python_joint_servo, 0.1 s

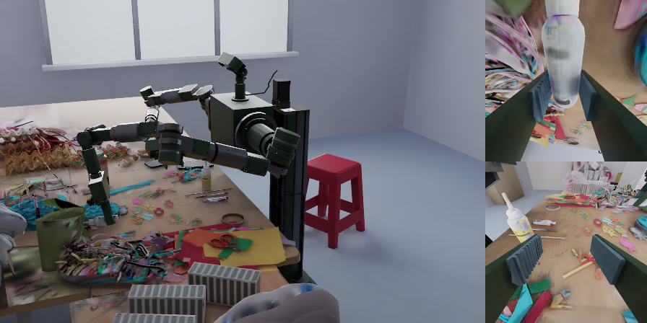R joints -26 31 5 -131 116 27 -53, 326 -118 96, -7 93 -36, 100 8 0, 62. L joints -21 83 28 -64 -122 93 -40, 637 224 59, -18 18 -97, -17 -98 -15, 30. Torso joints 505. Base. Head 0 49. Camera 802 1838 835, -35 -87 -34, -93 37 0
right.servo_j([-0.458, 0.547, 0.085, -2.295, 2.032, 0.467, -0.931])
right.gripper.move(0.062)
left.servo_j([-0.373, 1.457, 0.489, -1.124, -2.126, 1.615, -0.705])
left.gripper.move(0.030)
torso.move(0.505)
base.move(0.000, 0.000, 0.000)
head.move(0.000, 0.849)

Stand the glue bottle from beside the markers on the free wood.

left.servo_j([-0.391, 1.443, 0.484, -1.180, -2.111, 1.601, -0.702])
left.gripper.move(0.018)
